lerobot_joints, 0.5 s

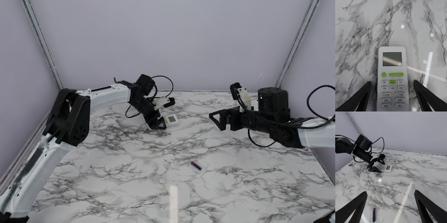R joints 25 82 40 17 -14 10, 365 -185 177, 70 59 -40, 54 -81 -25, 95. L joints -30 153 132 -42 22 33, 493 32 19, 18 -54 -82, -94 -34 1, 81. Camera -166 2 638, 76 0 -65, 1 -100 1
{"right_j1.pos": 25.4, "right_j2.pos": 81.6, "right_j3.pos": 40.2, "right_j4.pos": 16.7, "right_j5.pos": -14.1, "right_j6.pos": 9.7, "right_grip.pos": 100, "left_j1.pos": -30.3, "left_j2.pos": 152.7, "left_j3.pos": 131.9, "left_j4.pos": -42.2, "left_j5.pos": 21.9, "left_j6.pos": 33.4, "left_grip.pos": 86}

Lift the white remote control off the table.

{"right_j1.pos": 25.4, "right_j2.pos": 81.6, "right_j3.pos": 40.2, "right_j4.pos": 16.7, "right_j5.pos": -14.1, "right_j6.pos": 9.7, "right_grip.pos": 100, "left_j1.pos": -30.3, "left_j2.pos": 152.3, "left_j3.pos": 131.0, "left_j4.pos": -41.9, "left_j5.pos": 21.4, "left_j6.pos": 33.1, "left_grip.pos": 85}
